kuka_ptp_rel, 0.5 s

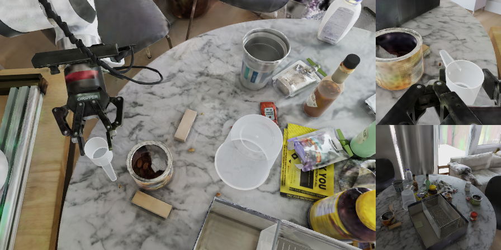R joints 46 24 3 -150 -49 107 -4, 248 34 47, 14 -92 -36, -99 -16 2, 46. Camera 414 -177 549, 3 45 -90, 100 -6 0

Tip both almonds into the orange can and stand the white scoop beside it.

PTP_REL {A1 -0.20, A2 -0.06, A3 0.13, A4 -0.05, A5 -0.04, A6 0.10, A7 -0.03}
GRIP(45.9)
